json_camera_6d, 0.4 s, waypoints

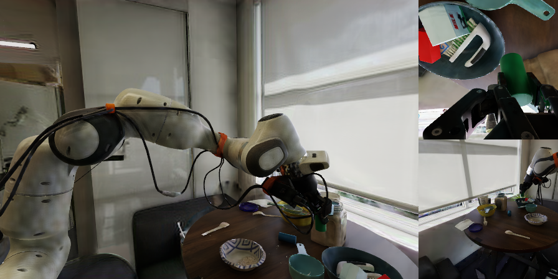R 332 233 608, 49 85 18, -26 -6 96, 29. Camera 454, -2 -100 -8
{"arm": {"position": [0.332, 0.233, 0.608], "rotation": [-0.832, 0.518, -0.196, -0.262, -0.055, 0.963], "gripper": 0.029}}

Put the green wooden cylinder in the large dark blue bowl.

{"arm": {"position": [0.407, 0.264, 0.562], "rotation": [-0.852, 0.495, -0.169, -0.234, -0.072, 0.970], "gripper": 0.000}}
